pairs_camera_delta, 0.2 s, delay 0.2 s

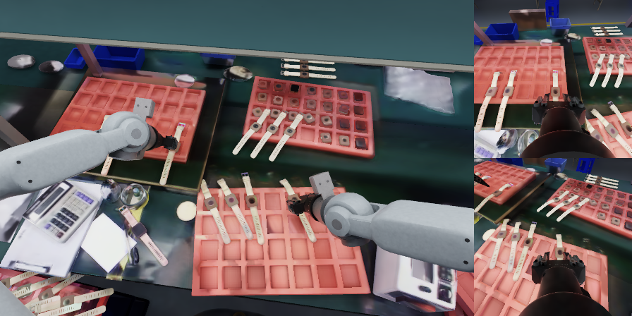R 182 132 859, -17 4 99, 94 -28 17, 45. L -222 -46 892, 8 3 100, 99 14 -8, 45. Camera 877, 0 -52 -85

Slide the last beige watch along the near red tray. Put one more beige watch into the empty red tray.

R: position x=+19 y=+6 z=+1 rotation rx=-0.5 ry=-0.4 rz=-0.4 grip=+1 | L: position x=+0 y=+0 z=+0 grip=+1
